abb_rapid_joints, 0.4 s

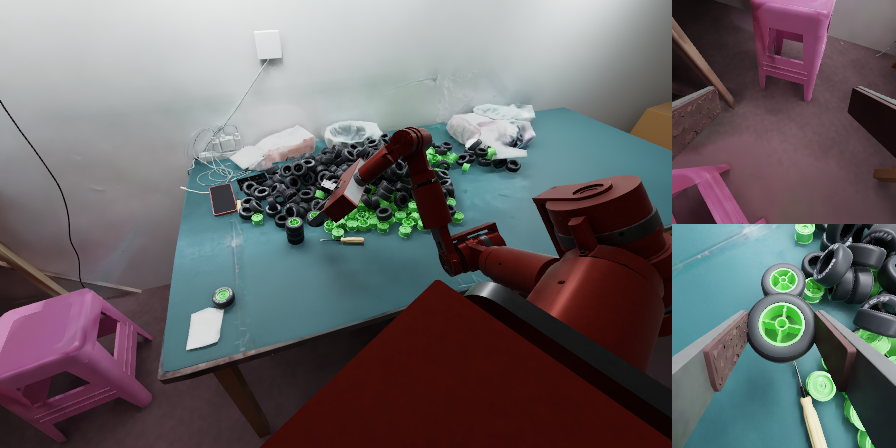R joints 136 -63 -81 -88 45 106 -28, 566 -395 111, 54 33 -77, 52 -86 -1, 45. L joints -79 -88 103 -102 17 43 -22, 548 410 -123, 76 2 -65, 2 -100 0, 94. Torso joints 576. Base. Head -42 42. Camera 96 -39 611, 55 -50 -67, -67 -74 0
T_ROB_R: MoveAbsJ [136.0,-63.0,-81.3,-88.1,45.0,105.6,-28.4], vmax, fine, tool0;
T_ROB_R: g_MoveTo 45.1;
T_ROB_L: MoveAbsJ [-78.5,-88.1,103.4,-102.0,17.3,43.2,-21.5], vmax, fine, tool0;
T_ROB_L: g_MoveTo 94.0;
Set_torso [575.7];
Set_base [0.0,0.0,0.0];
Set_head [-42.0,42.1];

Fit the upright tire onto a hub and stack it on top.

T_ROB_R: MoveAbsJ [137.3,-64.5,-82.6,-85.8,43.3,103.6,-28.2], vmax, fine, tool0;
T_ROB_R: g_MoveTo 0.0;
Set_head [-41.9,42.0];
